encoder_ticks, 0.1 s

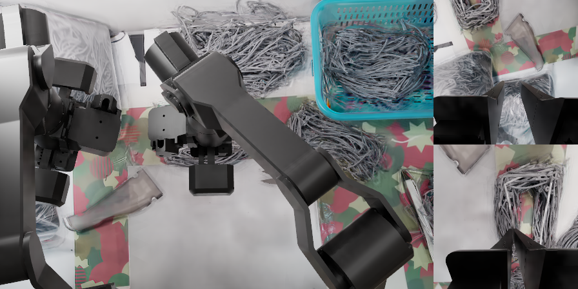R joints 37 109 76 -58 0 -54, 271 29 47, -1 -1 -100, 100 3 -1, 0. L joints 11 86 70 -75 0 111, 243 226 132, -2 0 -100, -99 16 2, 21. Camera 49 20 883, 25 0 -97, 1 -100 0
2467,3286,2912,1386,2049,1429,0,2174,3025,2842,1193,2044,3307,21

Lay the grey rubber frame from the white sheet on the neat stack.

2466,3286,2905,1397,2048,1428,0,2174,3025,2842,1193,2044,3307,21
